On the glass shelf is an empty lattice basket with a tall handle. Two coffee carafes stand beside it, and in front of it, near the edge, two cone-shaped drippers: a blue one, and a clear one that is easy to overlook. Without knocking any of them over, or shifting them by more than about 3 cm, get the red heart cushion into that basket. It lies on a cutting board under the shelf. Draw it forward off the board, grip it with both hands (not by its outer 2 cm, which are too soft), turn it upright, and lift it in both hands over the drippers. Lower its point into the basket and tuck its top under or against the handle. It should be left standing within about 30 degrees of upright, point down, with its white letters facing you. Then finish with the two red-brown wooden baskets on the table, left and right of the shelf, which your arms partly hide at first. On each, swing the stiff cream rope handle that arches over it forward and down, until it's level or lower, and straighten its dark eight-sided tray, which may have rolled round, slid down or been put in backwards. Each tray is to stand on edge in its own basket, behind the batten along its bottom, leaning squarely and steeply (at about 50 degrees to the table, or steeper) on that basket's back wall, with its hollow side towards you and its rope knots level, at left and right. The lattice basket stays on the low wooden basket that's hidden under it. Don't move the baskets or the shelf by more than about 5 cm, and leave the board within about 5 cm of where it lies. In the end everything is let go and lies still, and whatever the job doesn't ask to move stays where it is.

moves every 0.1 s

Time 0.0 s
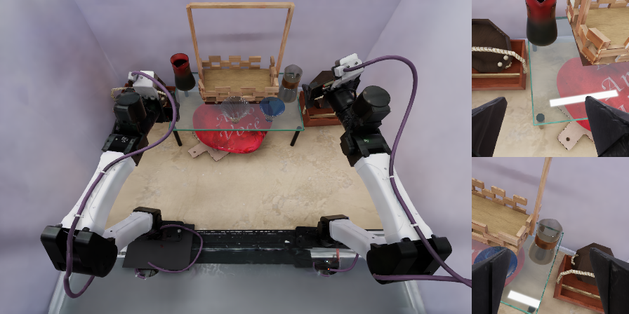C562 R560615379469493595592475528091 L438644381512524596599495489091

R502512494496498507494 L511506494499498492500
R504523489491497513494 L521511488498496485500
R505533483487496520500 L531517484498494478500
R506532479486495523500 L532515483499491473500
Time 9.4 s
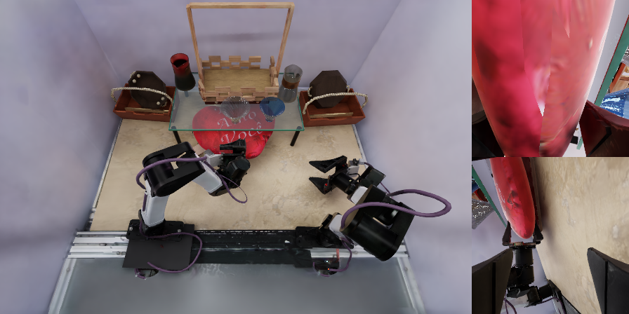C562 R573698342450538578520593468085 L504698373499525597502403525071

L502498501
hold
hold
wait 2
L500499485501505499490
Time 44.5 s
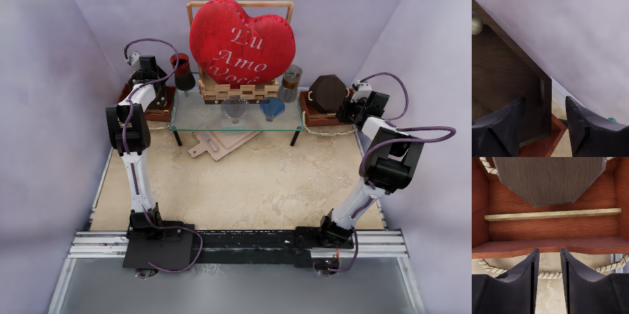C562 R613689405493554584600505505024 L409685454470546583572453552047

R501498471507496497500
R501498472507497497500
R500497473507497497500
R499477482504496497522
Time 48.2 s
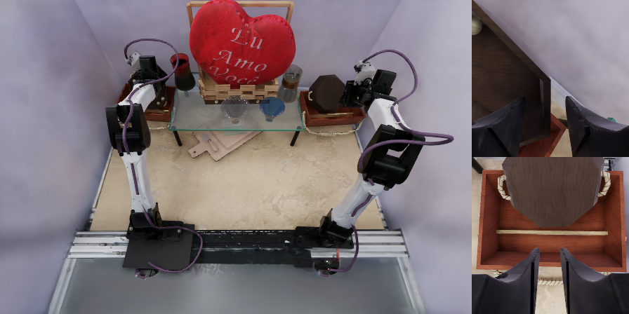C562 R612675413491556582599501510024 L410685454470546584572453552047

R499494549507502501500
R498495547506502501500
R498497547506503501500
R497497547506503501500
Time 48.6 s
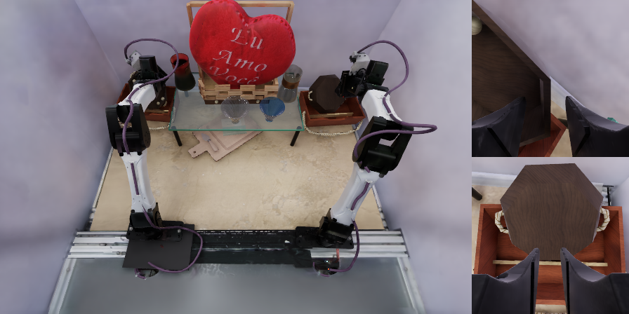C562 R611675430491552585599500511024 L410685454470546584572453552047

R497498542505502501500
R498501539504502501500
R498504536502502502500
R498507532500502502500
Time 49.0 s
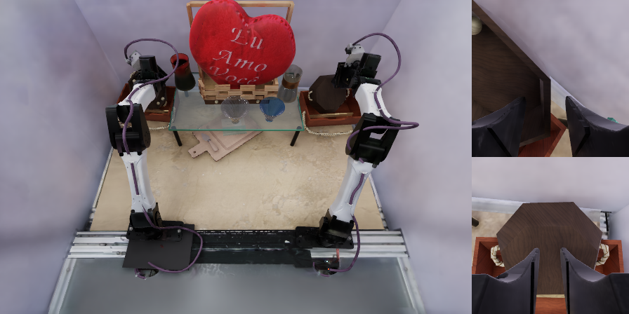C562 R611675444492547588599498510024 L410685454470546584572453552047

R497509528499502502500
R496511520497502503500
R497512515497502503500
R498514509497502503500
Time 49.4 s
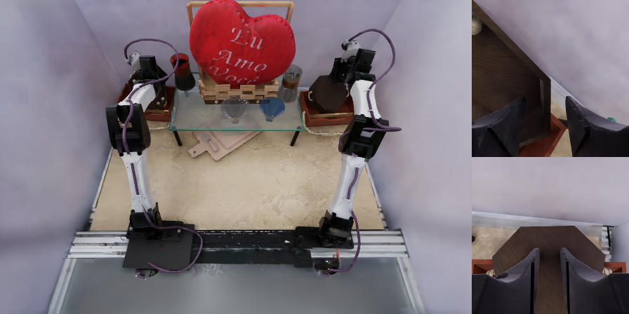C562 R610677452492546588599498510024 L410685454470546584572453552047

R499517505497502502500
R499522500497502502500
R499524497498502502500
R499524494498502502500
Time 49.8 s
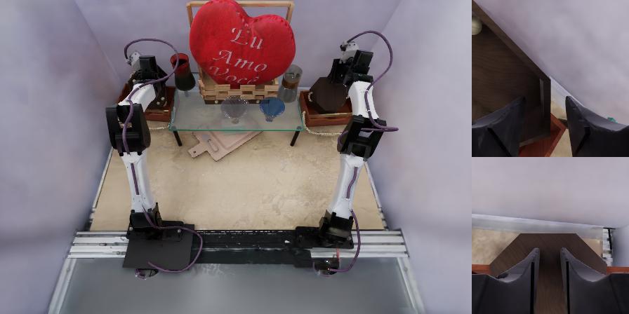C562 R610679454492545589599498510024 L410685454470546584572453552047

R499522489497502502500
R499511480494501502500
R499506474493501503500
R500499464491501503500
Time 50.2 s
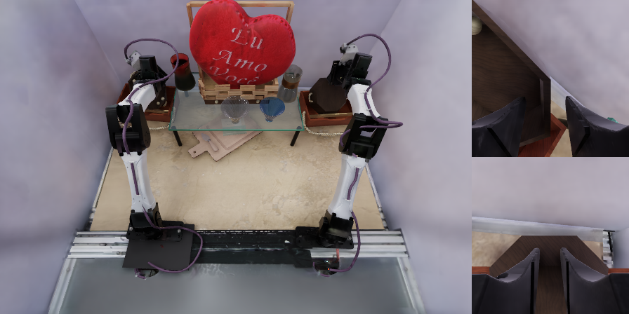C562 R610679452492542591600497510024 L410685454470546584572453552047

R501493458492501503500
R503491453492501503500
R505488452494501502500
R508477454
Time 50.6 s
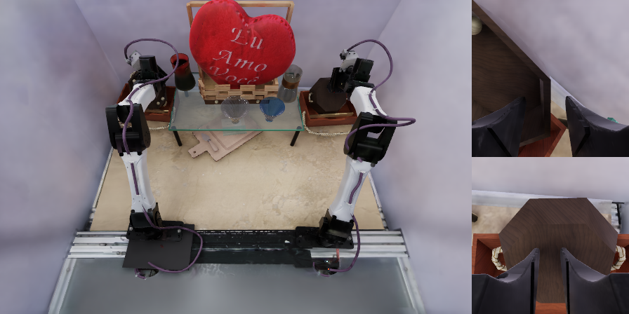C562 R608682440492551585600501509024 L410685454470546584572453552047

R509466456
R508462458506500499500
R507463460507499499500
R506470461507499499500
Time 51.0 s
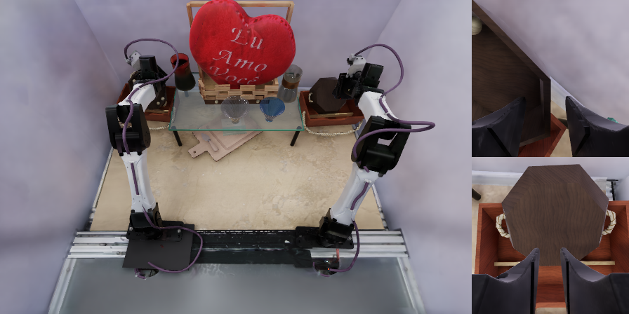C562 R610678427493553585600502507024 L410685454470546584572453552047

R506476461507499499500
R506482460506499499500
R505484460506499499500
R506486461507499499500
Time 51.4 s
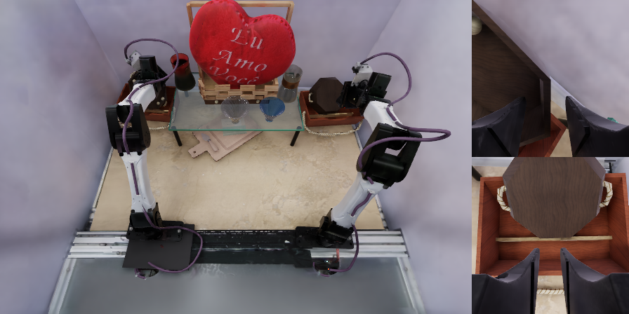C562 R611678414493553584600502507024 L410685454470546584572453552047

R505488461507498499500
R505492462507498499500
R504495463507498498500
R504500465507498498500
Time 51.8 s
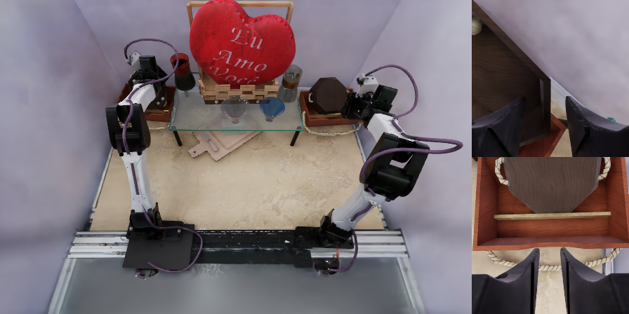C562 R613680402493553584600503507024 L410685454470546584572453552047

R503504467507498498500
R503506469507498498500
R503506470507498498500
R502484480505498498522
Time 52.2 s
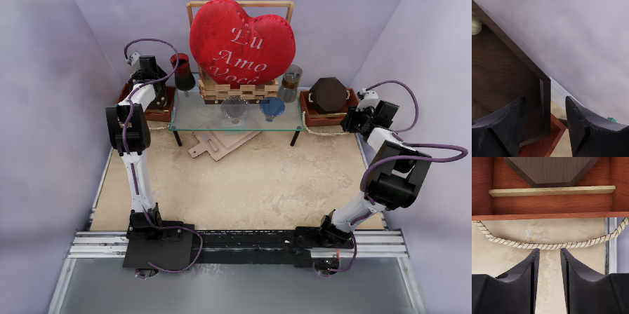C562 R614686392493553584600503507027 L410685454470546584572453552047

R502461490504498498522
R500435506502498498516
R499420515499498498500
R498439510
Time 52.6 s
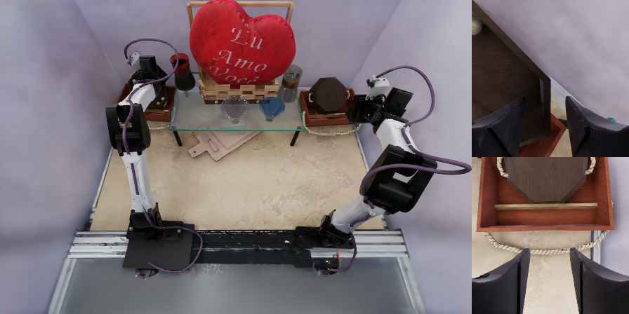C562 R616667396494549587600498508046 L410685454470546584572453552047

R494472499496499501500
R492512488492500504500
R493523485491500504500
R495517490494500503500
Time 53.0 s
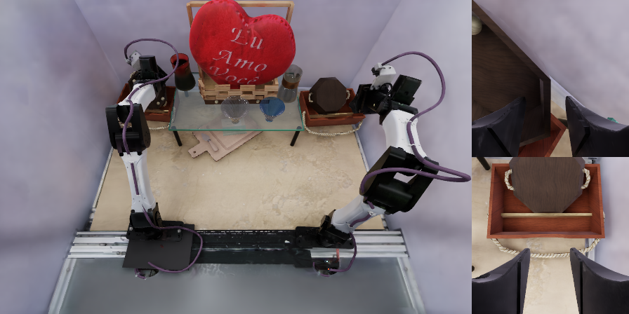C562 R615662396494551586600499508046 L410685454470546584572453552047

R496514492496500502500
R497510494497500502500
R498505497
R500499499
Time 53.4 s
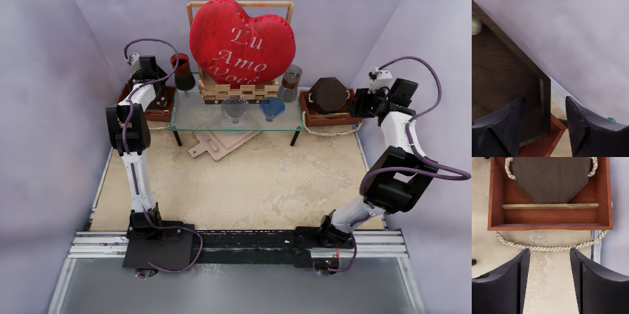C562 R614666394492554584600501508046 L410685454470546584572453552047

R500497500
R500496500
R500496501
R500495501
R501495501
R500495501
R500495501
R500495501
R500495501
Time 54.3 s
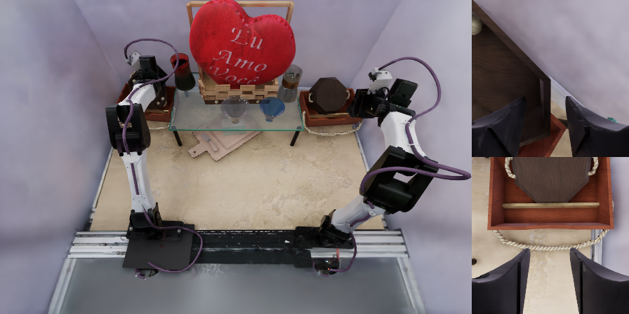C562 R614666394492555583600501508046 L410685454470546584572453552047

R499498516502501499470
R498501530503502499470
R498503540503503499479
R500507549503504499500
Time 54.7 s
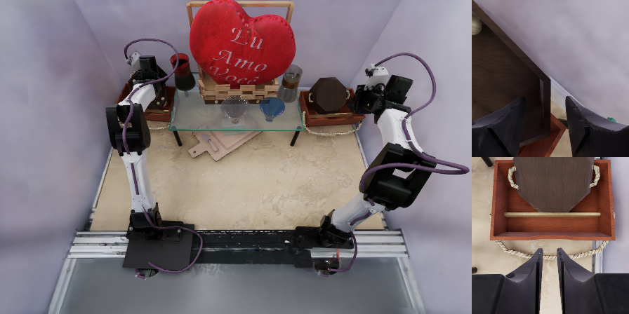C562 R612665400492553585600500509016 L410685454470546584572453552047

R502511552502505500500
R504510548502506500500
R504508550503506500500
R503508550503506499500
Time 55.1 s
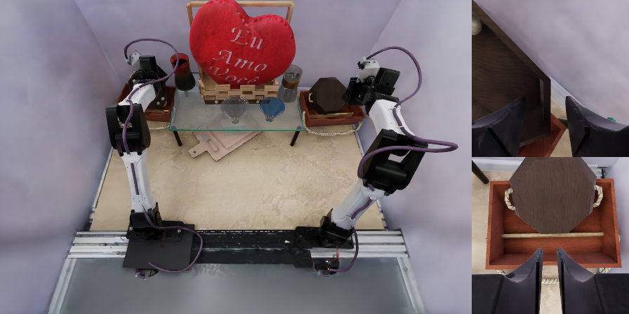C562 R611668414494551586600500507016 L410685454470546584572453552047

R503507548503506499500
R502510549502506500500
R502512549502506500500
R502511547502506500500
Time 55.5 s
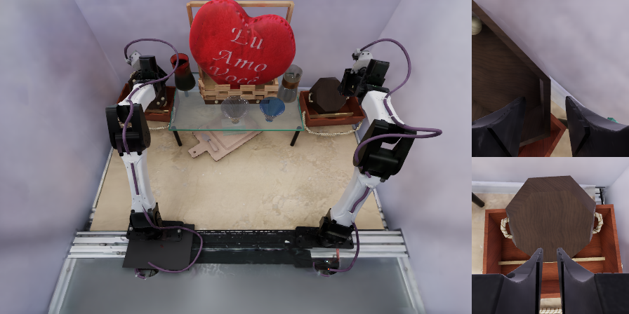C562 R611670426497549587600499504016 L410685454470546584572453552047

R501514547501506500500
R500516547501506500500
R501514536500505500500
R501518530498504501500
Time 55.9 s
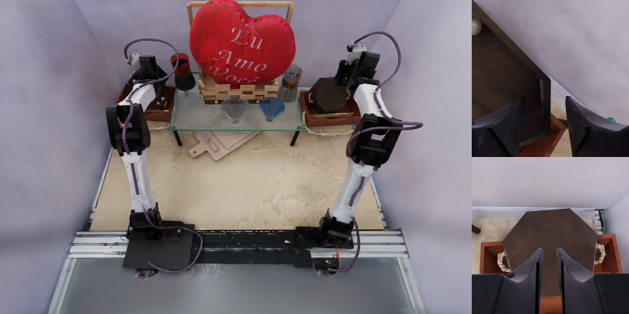C562 R610671441500545589600498501016 L410685454470546584572453552047

R501522525496504501500
R502520527497504501500
R500524526496503501500
R498528520494502501500
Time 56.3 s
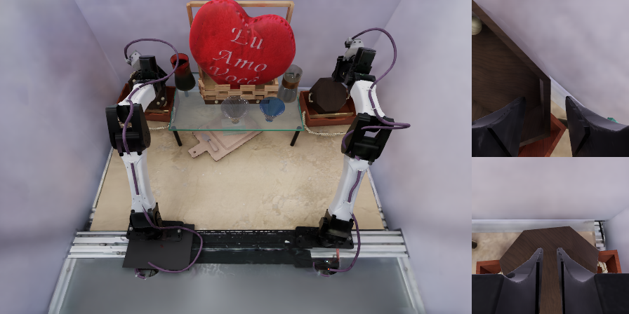C562 R610672449501543590600498500016 L410685454470546584572453552047

R498528517494502501500
R499530510493502501500
R499532507492503501500
R500533503492502501500
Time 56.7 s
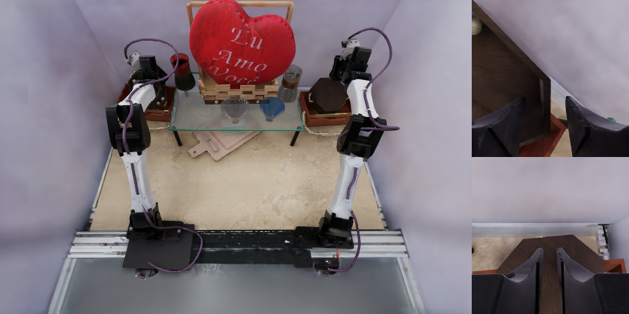C562 R610675453501545589600498500016 L410685454470546584572453552047

R500532501493502501500
R499532499493502501500
R500527500494502501500
R500529500494502501500
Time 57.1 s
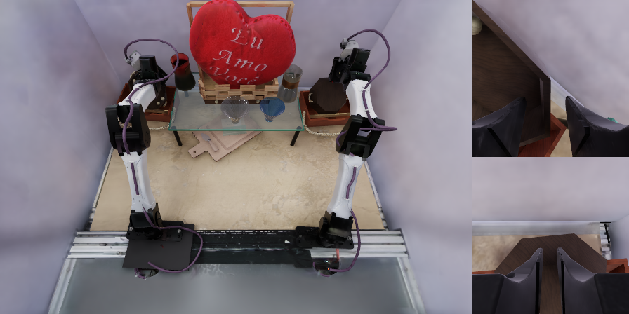C562 R610677453501547588600498500016 L410685454470546584572453552047

R500532500494502501500
R499532500494502501500
R499532500494502501500
R500531500494502501500
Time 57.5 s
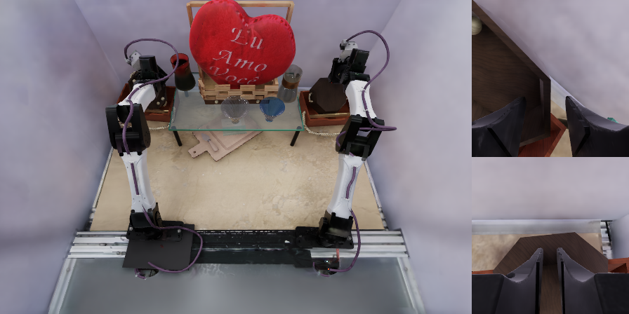C562 R610679453501547588600499500016 L410685454470546584572453552047

R500531500494502501500
R499530500494502501500
R499527499494502501500
R499527499494502501500
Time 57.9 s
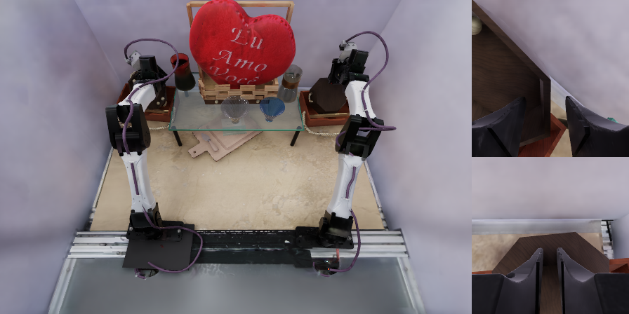C562 R610680454501548588600498500016 L410685454470546584572453552047

R499526499495502501500
R500525497494501501500
R500523495494501501500
R501522493493501501500
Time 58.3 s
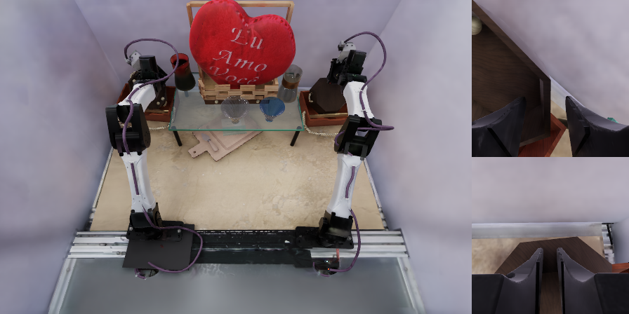C562 R610680455502546589600498499016 L410685454470546584572453552047

R501521493493501501500
R501521493493501502500
R501520493493501502500
R500519493494500501500
R500518493494500501500
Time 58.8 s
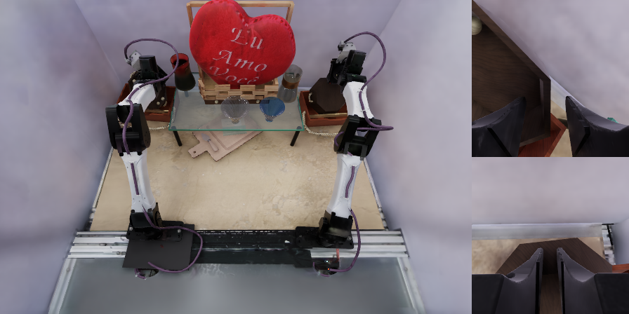C562 R610681455502546589600498499016 L410685454470546584572453552047

R500518492494500501500
R500518492494500501500
R500518492494500501500
R500517492493500501500
R500517492493500501500
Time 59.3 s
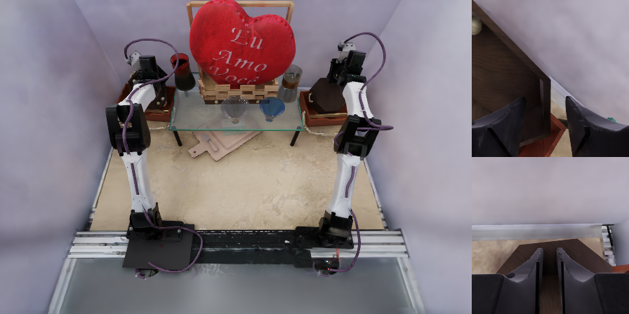C562 R610681456502545589600498499016 L410685454470546584572453552047

R500517491493500501500
R500517491493500501500
R500517491493500501500
R500514488493500501500
R501510485493500501500
R501506481493500501500
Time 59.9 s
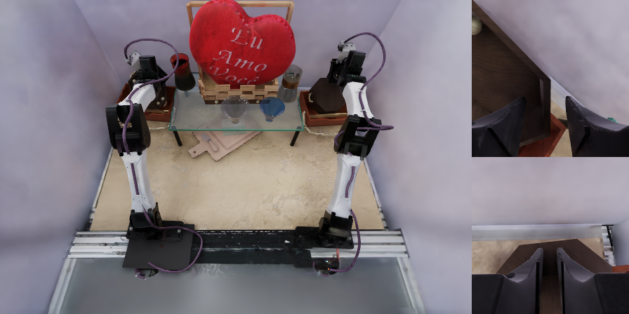C562 R610681456502545589600498498016 L410685454470546584572453552047

R501503477493500501500
R500499473492500502500
R499495471492500502500
R499492468492499502500
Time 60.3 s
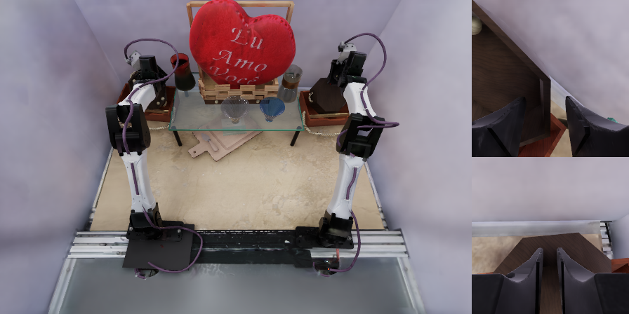C562 R609680453503545589600497498016 L410685454470546584572453552047

R501489466493499502500
R502487463493499502500
R504485461494499502500
R506477462497499501500
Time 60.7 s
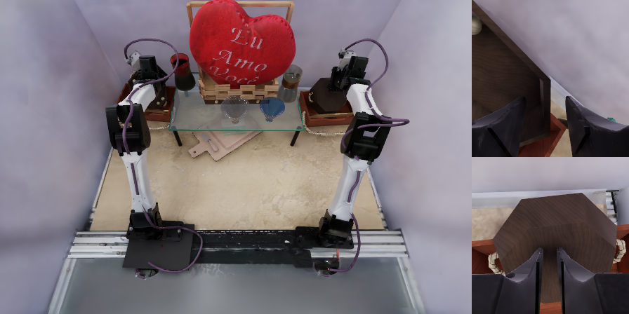C562 R609686441502558581600501497016 L410685454470546584572453552047

R506457470506498499500
R504440476512496498500
R504426492518496496500
R504414509524495494500
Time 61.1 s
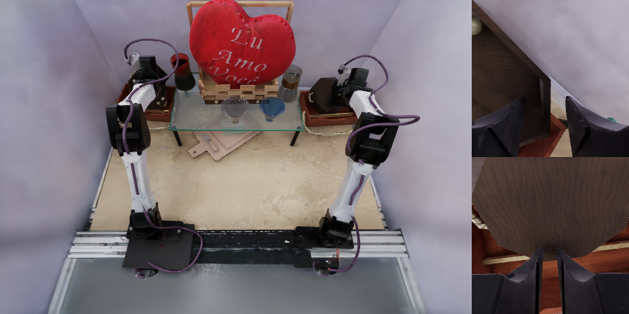C562 R609696426500571570600505495016 L410685454470546584572453552047

R506407522528495493500
R505409525528495493500
R506411525528496493500
R506412525527496493500
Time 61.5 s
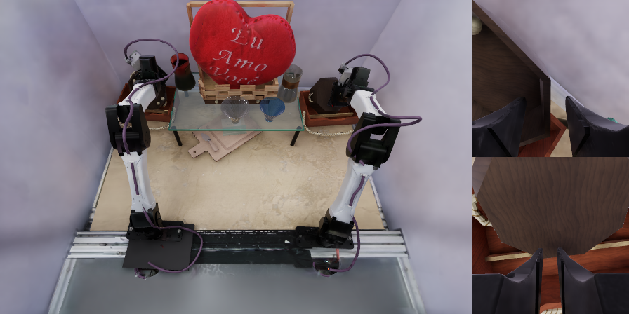C562 R609693426499570571600505496016 L410685454470546584572453552047

R506415525527496493500
R506423523525497493500
R506434510521498494500
R506451494516498496500
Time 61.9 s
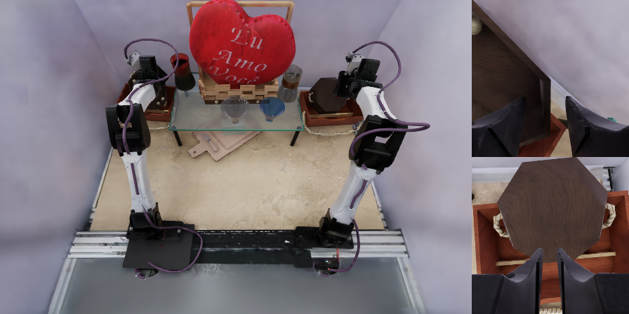C562 R610676428499558581600501500016 L410685454470546584572453552047

R506470479510499497500
R506488471506499498500
R506497471504499499500
R504502472504498499500
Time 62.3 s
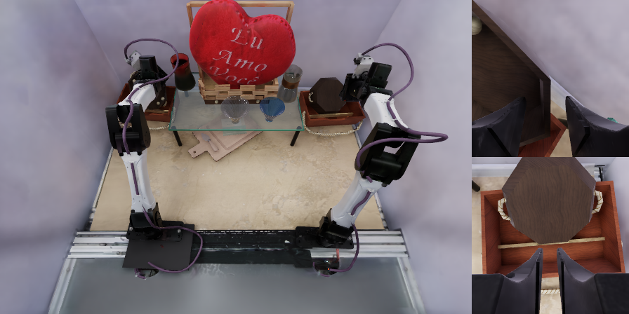C562 R612671418499555583600501501016 L410685454470546584572453552047

R504502472504498499500
R504502473505498498500
R504502473506498498500
R504505475506498498500
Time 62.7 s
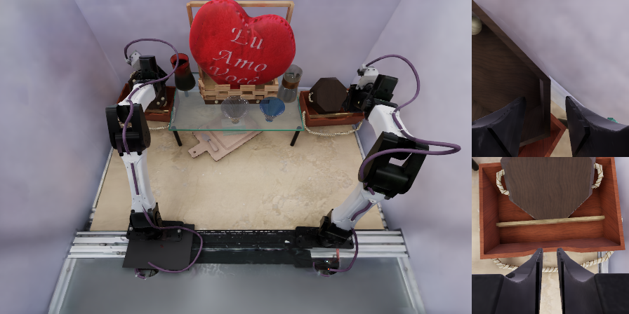C562 R612674405498556583600501502016 L410685454470546584572453552047

R504509475505499498500
R504514478505499498500
R504517479505499498500
R504518480505499498500
